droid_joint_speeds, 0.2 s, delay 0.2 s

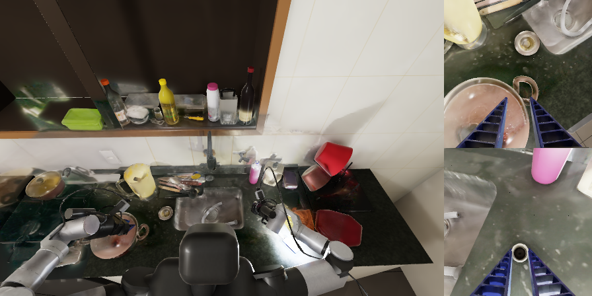R joints -29 -80 39 -119 -42 41 -46, 455 -275 18, 67 20 -71, 30 -95 1, 24. L joints -54 140 -64 -126 141 39 132, 290 376 182, 42 -27 -87, -54 -84 0, 35. Camera -62 -55 1107, 67 -2 -75, -2 -100 0

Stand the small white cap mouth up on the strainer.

[0.00, 0.00, 0.00, 0.01, -0.01, -0.01, -0.01, 0.85, 0.00, 0.00, 0.00, 0.00, 0.00, 0.00, 0.00, 0.65]
